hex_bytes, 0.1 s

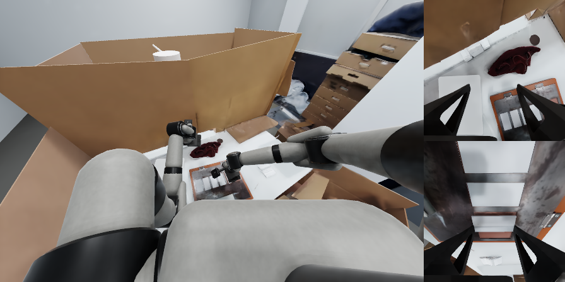R 109 658 340, 12 99 4, -28 0 96, 73. L -131 514 474, -1 87 48, 100 1 0, 89. Base. Camera 693, -1 72 69, 100 1 0

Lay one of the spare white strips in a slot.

8067FE8088008008003C780080080080080080002C800800800
